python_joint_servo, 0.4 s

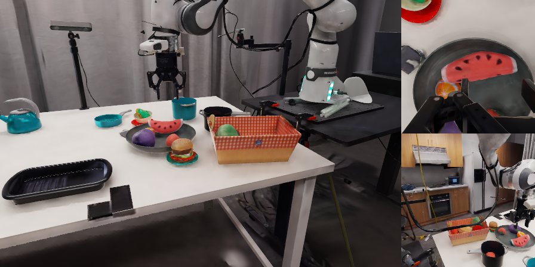R joints -26 36 16 -101 -13 136 -66, 649 -127 145, 0 0 -100, -89 46 0, 65. Camera 990 777 392, -43 -82 -38, -88 47 0
arm.servo_j([-0.452, 0.629, 0.285, -1.766, -0.230, 2.370, -1.149])
arm.gripper.move(0.065)

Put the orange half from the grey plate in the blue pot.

arm.servo_j([-0.281, 0.939, 0.223, -1.232, -0.212, 2.150, -0.829])
arm.gripper.move(0.064)
